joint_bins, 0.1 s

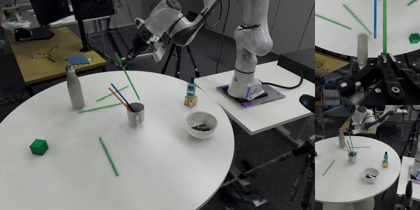R joints -10 8 12 -115 -47 149 73, 695 -33 324, 51 -36 -78, 60 80 2, 8. Camera 940 903 772, -33 -75 -57, -92 40 0

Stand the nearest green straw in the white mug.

130 129 127 129 124 127 133 22
